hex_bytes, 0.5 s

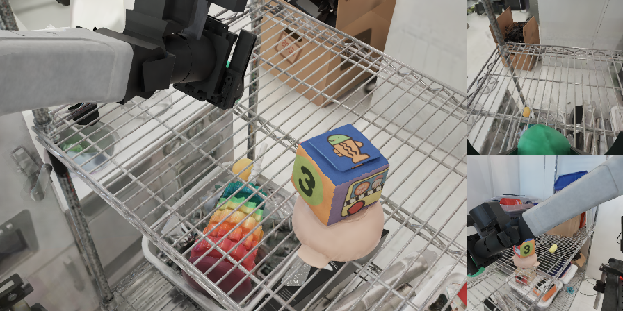R -18 506 581, 47 53 71, 83 3 -56, 54. Camera 605, 0 75 66, 100 0 0

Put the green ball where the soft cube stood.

762A9294E71382F8825A1
